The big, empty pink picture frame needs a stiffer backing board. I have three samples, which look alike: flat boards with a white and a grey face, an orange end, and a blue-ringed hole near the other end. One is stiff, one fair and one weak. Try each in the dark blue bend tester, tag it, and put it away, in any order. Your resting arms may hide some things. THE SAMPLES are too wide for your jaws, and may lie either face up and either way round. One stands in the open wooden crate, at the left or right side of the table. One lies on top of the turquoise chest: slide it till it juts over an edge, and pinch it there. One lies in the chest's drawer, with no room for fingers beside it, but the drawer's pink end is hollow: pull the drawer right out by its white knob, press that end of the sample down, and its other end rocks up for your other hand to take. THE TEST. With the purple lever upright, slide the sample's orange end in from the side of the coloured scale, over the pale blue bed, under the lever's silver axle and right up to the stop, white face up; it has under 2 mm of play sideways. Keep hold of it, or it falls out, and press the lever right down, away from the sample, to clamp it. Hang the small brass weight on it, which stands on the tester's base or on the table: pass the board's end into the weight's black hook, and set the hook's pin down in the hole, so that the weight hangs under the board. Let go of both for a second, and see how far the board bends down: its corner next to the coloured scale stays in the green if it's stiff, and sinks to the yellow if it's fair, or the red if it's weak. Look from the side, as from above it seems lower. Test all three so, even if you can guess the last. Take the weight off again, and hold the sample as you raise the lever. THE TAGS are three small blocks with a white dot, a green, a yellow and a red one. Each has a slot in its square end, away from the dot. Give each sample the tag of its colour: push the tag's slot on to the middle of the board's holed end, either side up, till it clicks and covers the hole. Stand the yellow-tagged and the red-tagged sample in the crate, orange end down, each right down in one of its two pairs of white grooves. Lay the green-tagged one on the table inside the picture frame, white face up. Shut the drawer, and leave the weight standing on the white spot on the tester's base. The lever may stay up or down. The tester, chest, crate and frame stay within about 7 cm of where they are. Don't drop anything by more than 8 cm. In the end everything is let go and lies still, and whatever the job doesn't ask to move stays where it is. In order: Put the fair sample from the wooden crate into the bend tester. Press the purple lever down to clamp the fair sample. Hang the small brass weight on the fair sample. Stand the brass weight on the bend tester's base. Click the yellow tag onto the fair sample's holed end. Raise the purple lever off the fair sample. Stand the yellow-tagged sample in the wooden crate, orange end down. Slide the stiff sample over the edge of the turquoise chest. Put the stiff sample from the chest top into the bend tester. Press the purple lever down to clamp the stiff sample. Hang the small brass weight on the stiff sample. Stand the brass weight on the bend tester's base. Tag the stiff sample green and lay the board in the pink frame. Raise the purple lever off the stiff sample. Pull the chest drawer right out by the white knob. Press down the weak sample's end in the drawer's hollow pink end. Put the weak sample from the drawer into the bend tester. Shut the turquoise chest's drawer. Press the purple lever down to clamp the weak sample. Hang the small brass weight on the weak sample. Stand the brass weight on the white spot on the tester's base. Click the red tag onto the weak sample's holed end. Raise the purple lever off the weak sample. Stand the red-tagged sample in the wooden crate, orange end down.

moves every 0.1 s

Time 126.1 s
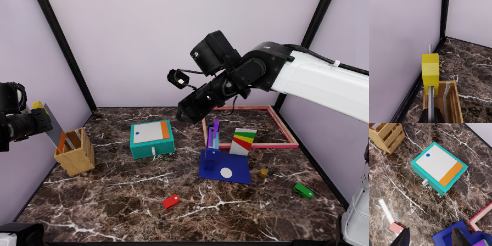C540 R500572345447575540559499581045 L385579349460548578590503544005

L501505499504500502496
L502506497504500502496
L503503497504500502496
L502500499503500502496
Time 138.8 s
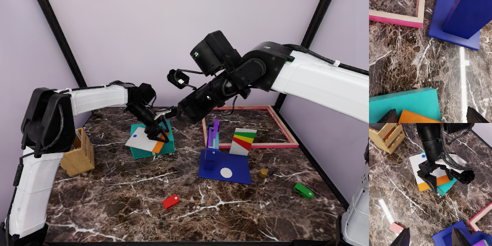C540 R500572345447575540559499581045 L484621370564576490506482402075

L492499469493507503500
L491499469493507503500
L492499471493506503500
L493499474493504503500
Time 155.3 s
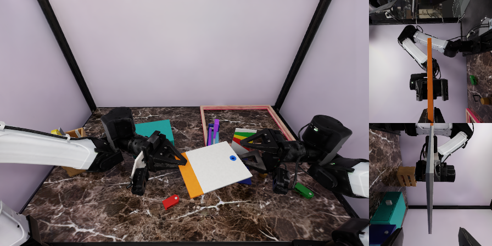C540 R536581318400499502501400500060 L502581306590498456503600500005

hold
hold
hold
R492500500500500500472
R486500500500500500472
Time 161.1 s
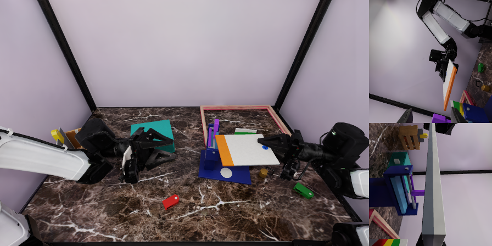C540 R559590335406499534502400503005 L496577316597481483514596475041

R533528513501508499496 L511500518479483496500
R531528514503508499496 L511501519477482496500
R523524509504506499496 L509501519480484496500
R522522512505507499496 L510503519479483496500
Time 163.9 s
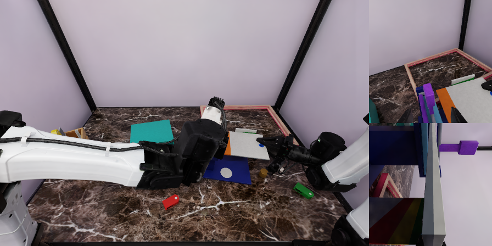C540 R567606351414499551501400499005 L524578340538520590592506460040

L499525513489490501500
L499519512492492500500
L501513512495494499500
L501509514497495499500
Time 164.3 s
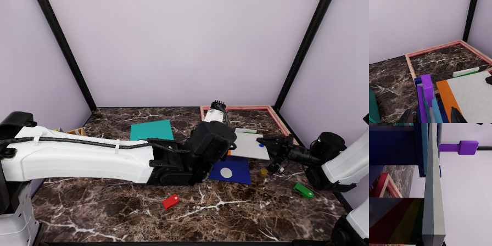C540 R567606351414499551501400499005 L525583341534527590593504464040

L503508515498496499500
L504507515499497499500
L504505513
L503504510
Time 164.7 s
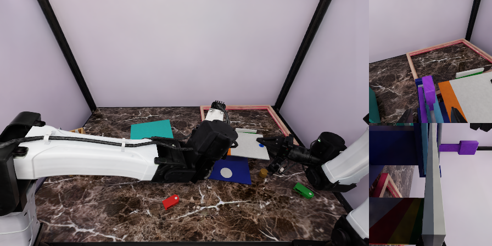C540 R567606351414499551501400499005 L525585344532528590594505465040

L503502508
L503501507
L503501507
L503501507
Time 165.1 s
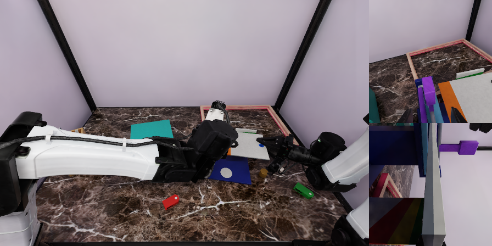C540 R567606351414499551501400499005 L526585344532528591594505466040

L502501506
L501501504
hold
hold
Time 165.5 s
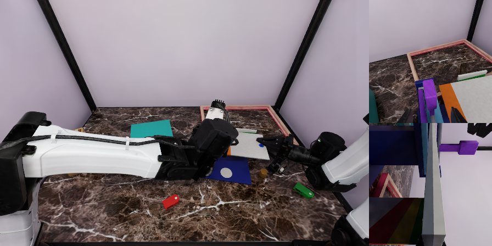C540 R567606351414499551501400499005 L526586346531528591594504467040

hold
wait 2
R497500501
R494500502
R493499502
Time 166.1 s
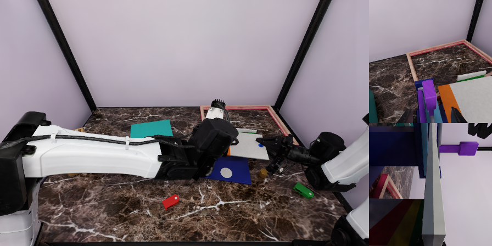C540 R566606351414499550501400499005 L526585346531528591594503467040

R492499503
R492499504
R493500505
R492500505
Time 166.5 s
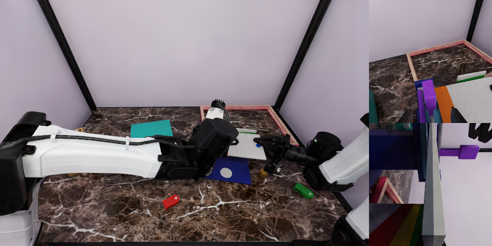C540 R564606351413499550501400499005 L526585346531528591594503467040

R491500505
R500500500500500500496
R500500500
hold
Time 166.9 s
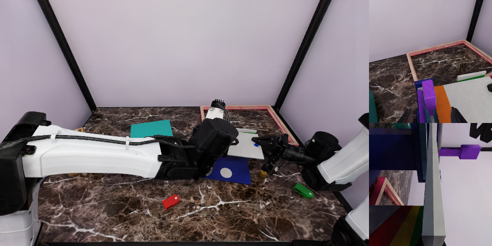C540 R563606352414499551501400499005 L526585346531528591594503467040

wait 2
R500501500
R500501501
R497502502
R494501503
R494501503
R495502503
R496503503
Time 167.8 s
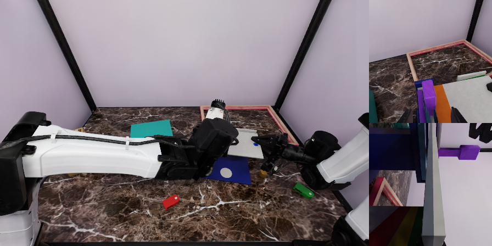C540 R563605352414498550501400498005 L526585346531528591594503467040

R497503502
R497503502
R497504502
R498504502
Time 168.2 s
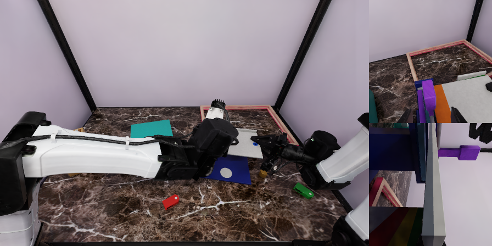C540 R562605352414498550501400498005 L526585346531528591594503467040

R499504501
R500504501
R500503501
hold
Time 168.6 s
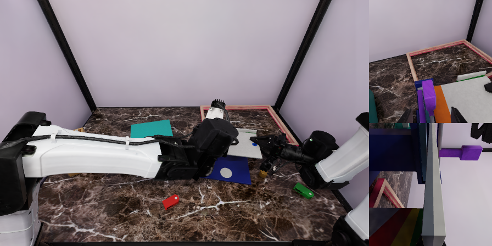C540 R562606352413499550501400499005 L526585346531528591594503467040

hold
hold
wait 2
R499502499500500498496 L501501505
R498505499500500496496 L503503509
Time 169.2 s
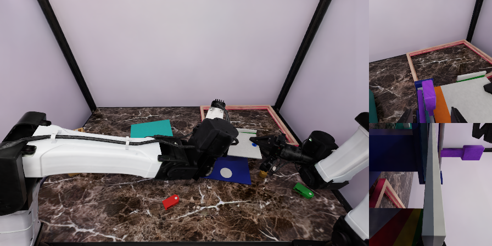C540 R562607353413500550500400500005 L526585346531528591594503467040

R496506498500500496496 L504504513
R494504498500500496496 L504505515
R494505497499500497496 L503504514
R493505498499500497496 L503503512
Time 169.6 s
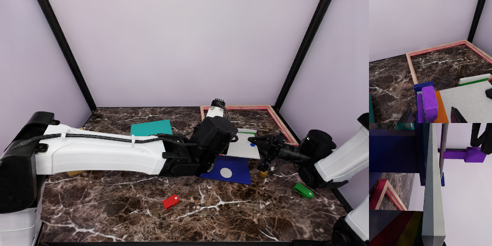C540 R560607353413501550498400499005 L527587349531528591594502467040

R493506499 L504501510
R492506499 L504501511
R494506498 L503502510
R496505498499500500496 L502502508
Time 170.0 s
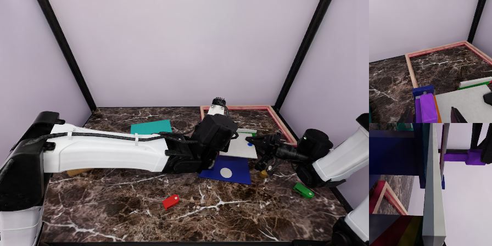C540 R558607353413501550498400499005 L528587352531528591594502467040

R497504498499500501496 L501501505
R498504497 L501500503
R498504497 L501499503
R498503497 L501499503
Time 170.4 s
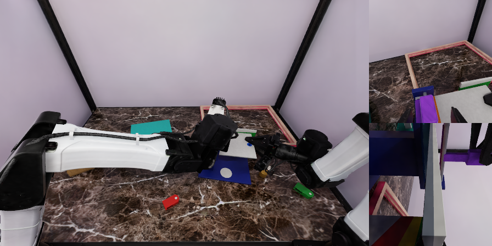C540 R558607353413501550499400499005 L528588352531528591594502467040

R498503497 L500500502
R498503496 L500501502
R498503496
R498503496
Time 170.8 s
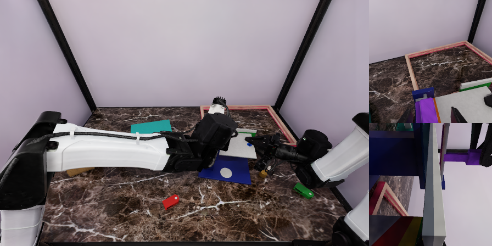C540 R558607353413501550499400499005 L528587352531528591594503467040

R498503496
R498503496
R498503496
R498503496
R498503496 L492502501496497494485
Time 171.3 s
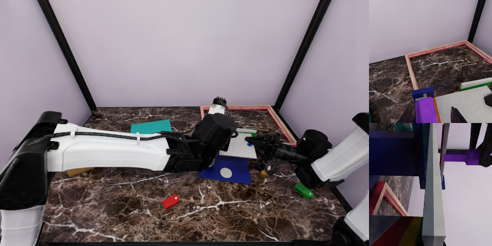C540 R558607353413501550499400499005 L528588353531528591594503467038

R498503496 L485504501493495487485
R498503496 L480506501489493482490
R498503497 L476508500487492478500
R498503496 L476500499486492474500
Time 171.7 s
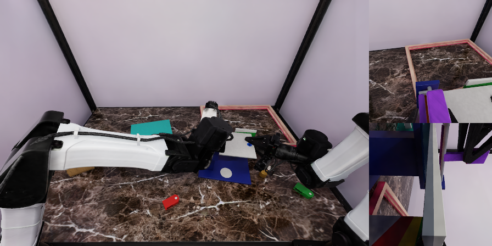C540 R558607353413501550499400499005 L525593354530532590595489472026

R498503496 L475494499486492472500
R498503496 L476493499486492471500
R498503496 L477495500486493470500
R499503497 L479499500488494469508
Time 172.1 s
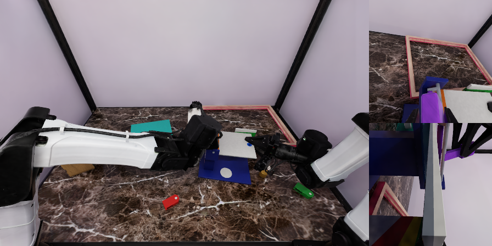C540 R558607353413501550499400499005 L520595354532537587592464481027

R499503497 L481501499489496468508
R499503497 L483501499492497467505
R499503497 L486501499493499466500
R499503497 L489502499494499466500
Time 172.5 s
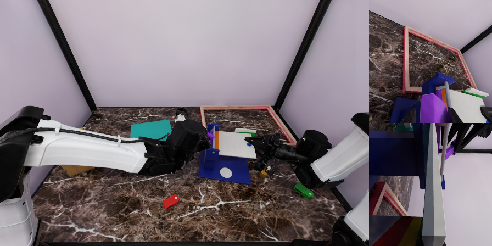C540 R557607353413500550499400499005 L516599354540534585579440487033

R499503496 L489505499494499467500
R500503497 L488510500494499470500
R500502497 L487514500494498474500
R500502498 L487516501494498479500
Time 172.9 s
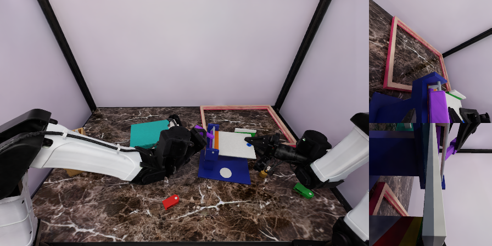C540 R557607353414500550499400499005 L516600354551523583557419488033

R501502498 L488518502494497480500
R501502498 L490522503493497481500
R500502498 L490524503493497483500
R500502498 L492525503493498483500
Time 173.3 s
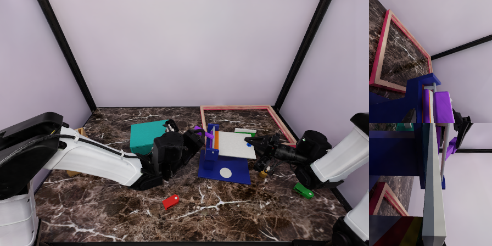C540 R557607353414500550499400499005 L516600354554514583539408490033

R500502498 L493526503493498483500
R500502498 L494526502493499484500
R500501498 L494524502494499489500
L493520500495499494500
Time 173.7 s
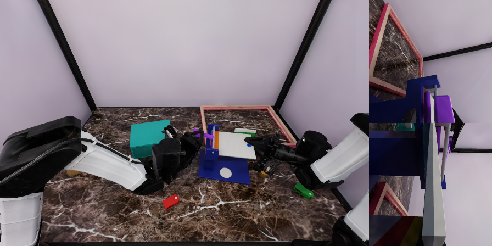C540 R557608353414501551499400499005 L516603355555507583524403493033

L494517499495499499500
L493517499495500501500
L493518499495500502500
L493518499496500503500
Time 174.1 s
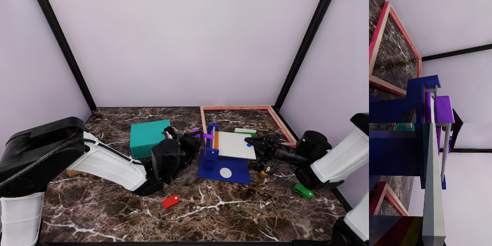C540 R557608353414501551499400499005 L515604355555507583521402494033

L494516499496499503500
L496512499497499503500
L498507499
L500503499
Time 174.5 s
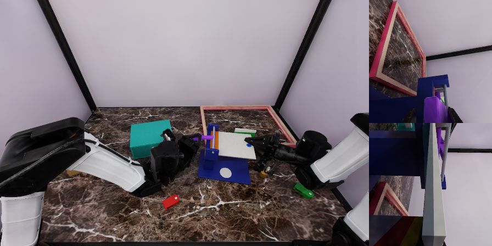C540 R557608353414501551499400499005 L514607355555510583523403497033

hold
hold
R500501499500499500540 L499498500501500506508
R500501499500499500540 L498495501502500510508
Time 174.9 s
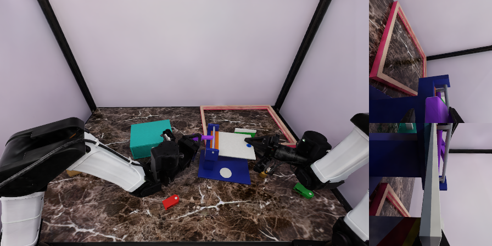C540 R557609352413502549498400501026 L514607355555511583524403497038

R513499492500500501534 L498495501502500509506
R527494491501503501500 L499492501502500508500
R538493485501504502500 L499493501502500506500
R535490489496507504495 L500493501502500504500
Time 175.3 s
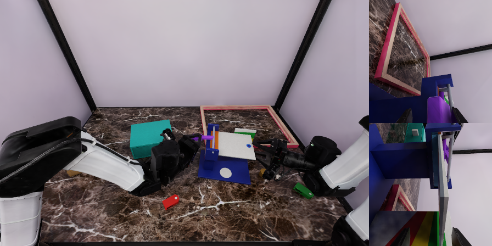C540 R564611346413504549499400506044 L514608355554514583528404497042

R526491493490509506495 L500492501502500504500
R518493496484510508500 L500492501502500503500
R517496499479512509500 L500493501501500503500
R518501501475514510500 L500493501
